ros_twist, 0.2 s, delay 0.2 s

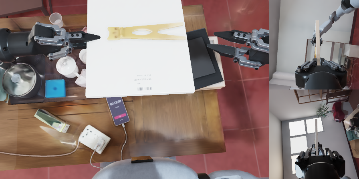R 352 -167 699, 32 95 -2, -14 2 -99, 43. L 375 78 699, 0 -100 0, -14 0 -99, 11. Camera 166 15 1139, 22 -2 -98, -8 -100 0

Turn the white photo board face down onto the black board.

right_twist: {linear: {x: -0.001, y: 0.004, z: -0.003}, angular: {x: -0.01, y: 0.04, z: 0.01}}
right_gripper: {position: 0.044}
left_twist: {linear: {x: 0.000, y: 0.000, z: 0.000}, angular: {x: 0.00, y: 0.00, z: 0.00}}
left_gripper: {position: 0.000}
